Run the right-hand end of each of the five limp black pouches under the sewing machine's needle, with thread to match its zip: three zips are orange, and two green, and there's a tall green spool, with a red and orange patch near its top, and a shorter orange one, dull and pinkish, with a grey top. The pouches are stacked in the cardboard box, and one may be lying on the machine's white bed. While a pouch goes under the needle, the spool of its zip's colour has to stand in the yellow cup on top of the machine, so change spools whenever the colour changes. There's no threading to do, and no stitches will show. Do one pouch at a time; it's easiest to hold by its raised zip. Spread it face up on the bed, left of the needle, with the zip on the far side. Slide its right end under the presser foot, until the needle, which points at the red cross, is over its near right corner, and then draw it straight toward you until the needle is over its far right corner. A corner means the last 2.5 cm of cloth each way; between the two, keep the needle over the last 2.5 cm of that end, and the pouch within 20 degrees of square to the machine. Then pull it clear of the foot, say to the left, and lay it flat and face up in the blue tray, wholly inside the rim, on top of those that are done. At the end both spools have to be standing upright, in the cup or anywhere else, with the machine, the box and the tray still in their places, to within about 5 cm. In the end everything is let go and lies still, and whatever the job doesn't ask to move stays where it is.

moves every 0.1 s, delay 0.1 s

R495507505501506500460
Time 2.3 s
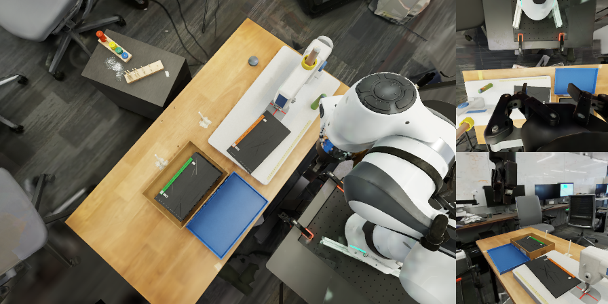C580 R559660276510599488434498425088e639564207

R490514511501512500460
R484524517502520500460
R480531522502524500461
R477534523502527500471
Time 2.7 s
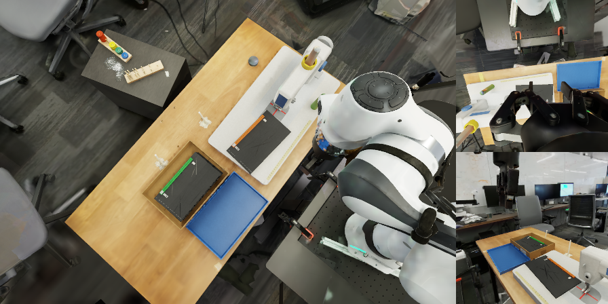C580 R557663280509599489426499432060e636563209

R476535523502528500481
R475534524502529500491
R475533524502529500500
R474532525502529500500
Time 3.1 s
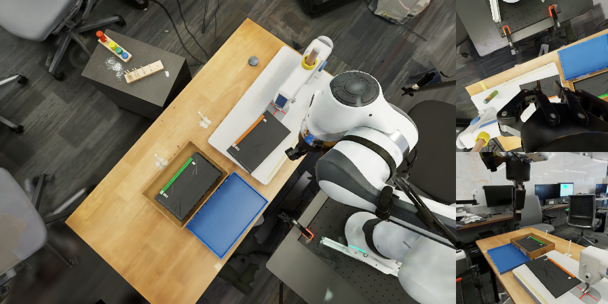C580 R551673286506599490411500454035e627561216

R473532525502529500500
R473532525502529500500
R473532525502529500500
R473532525502529500500
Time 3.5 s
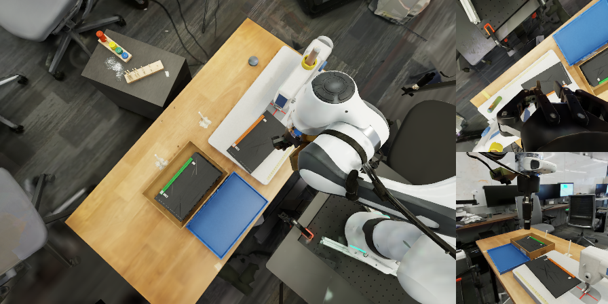C580 R546682292503600492403501477035e619560223

R473533525502529500500
R473533526502529500500
R474534526502529500500
R475534527502528500500
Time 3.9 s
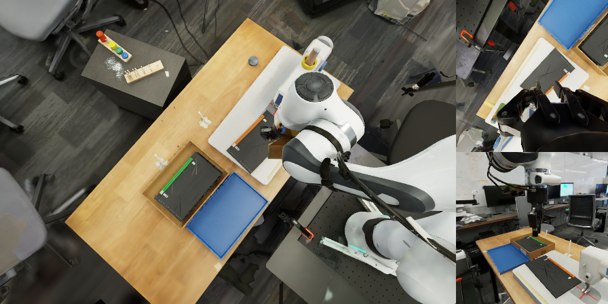C580 R539691299501600494400501504035e610561232

R475534527502528500500
R476534528503528500500
R476534528503528499500
R476535528503528499500
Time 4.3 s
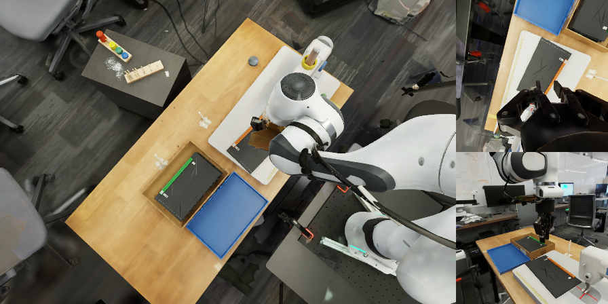C580 R531701307498600497406499535035e601565243

R476535528503528499500
R477537527503528499500
R478539526503527499500
R481542523503519499500
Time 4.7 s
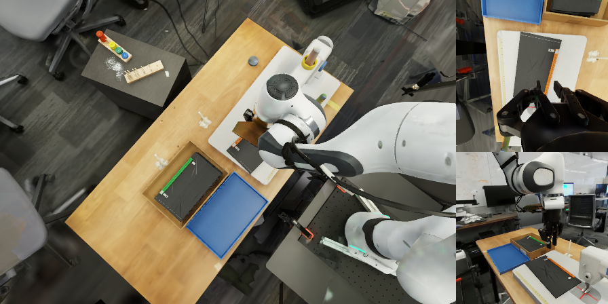C580 R525711314497600499420498559035e593571251

R482544521502511499500
R486546518501506499500
R489545515501503499500
R493535512501502499500
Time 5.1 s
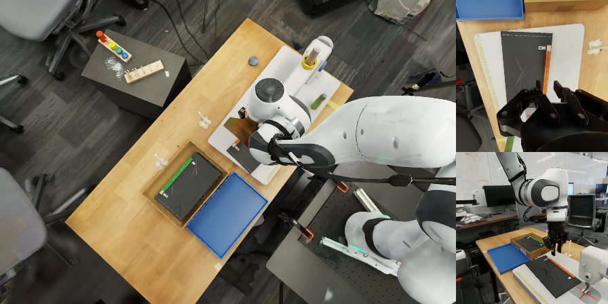C580 R520723318497600501427497568035e585578259

R495531509
R496525506
R498522505
R499520504
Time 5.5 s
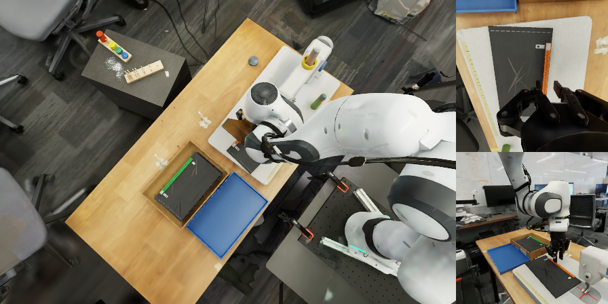C580 R519731320497600500427498569035e580584263

R499517503
R499515503
R499513503
R500512503
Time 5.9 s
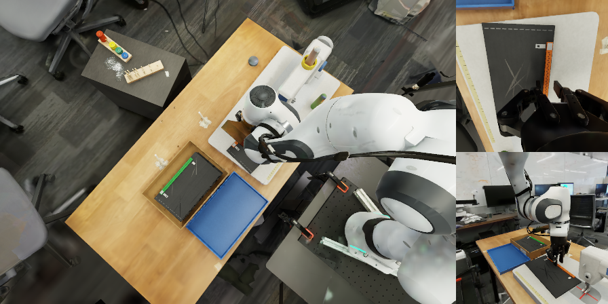C580 R519736320497600500427498568035e578587265

R500512503
R501511502
R501508502
R501505502
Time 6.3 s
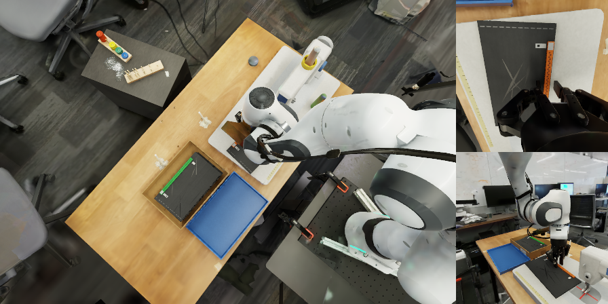C580 R518739320497600501427498569036e577589266

R501505502
R501505502
R501505502
R501505502
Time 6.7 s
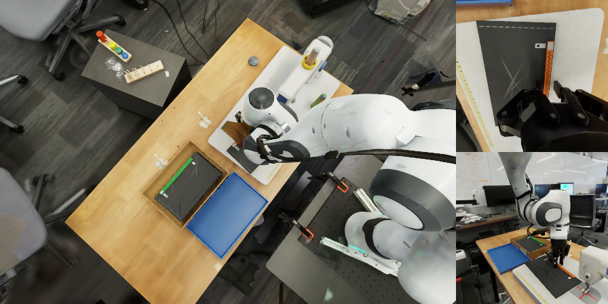C580 R518739321498600501428498569036e577589266

R501505501
R501505501
R501505501
R501501501
R501498501
R501498501500501499492
R501498501500500499492
